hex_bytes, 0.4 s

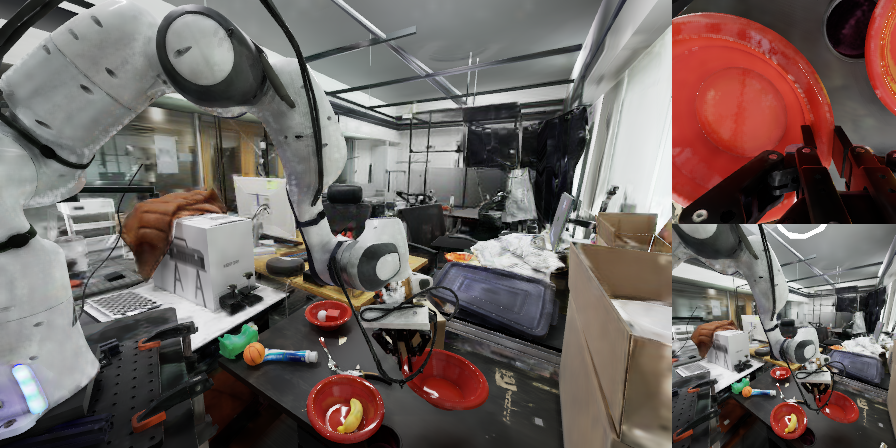R 161 439 542, 18 98 -8, -92 20 35, 18. Camera 574, 0 20 98, 100 0 0

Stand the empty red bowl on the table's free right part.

82F7B9AC18117F7805FF6
